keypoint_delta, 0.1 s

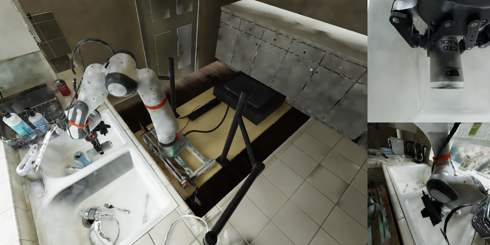R -537 1008 604, 19 96 -20, -51 27 81, 57. Camera 918, 0 77 64, 100 0 0

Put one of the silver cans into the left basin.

R501486499497503505501500497
